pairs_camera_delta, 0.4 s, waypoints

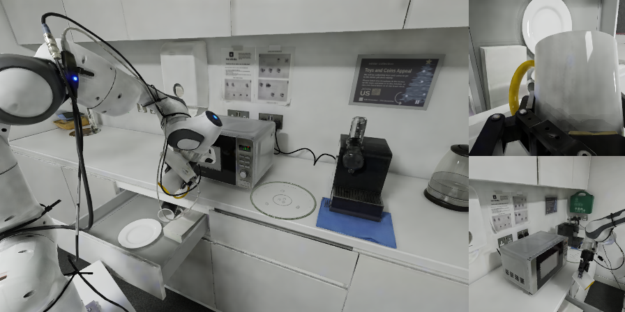R -240 98 921, -52 65 56, -73 -68 11, 81. Camera 580, -1 -91 -42

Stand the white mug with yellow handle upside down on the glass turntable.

position x=+63 y=-6 z=-21 rotation rx=+11.2 ry=+1.6 rz=-3.0 grip=-40
